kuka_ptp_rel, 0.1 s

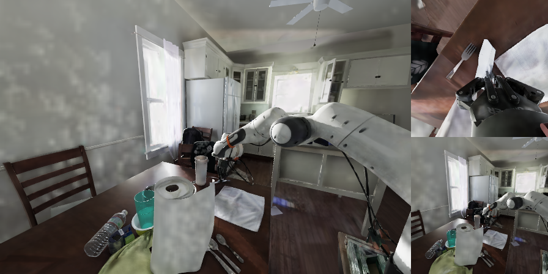R joints -22 61 -3 -68 11 134 -89, 718 -300 45, 12 4 -99, -86 50 -8, 9. Camera 246 481 564, 60 -77 -22, -78 -62 2

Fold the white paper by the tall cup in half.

PTP_REL {A1 0.05, A2 -0.05, A3 0.07, A4 -0.53, A5 0.00, A6 0.48, A7 0.01}
GRIP(0.0)
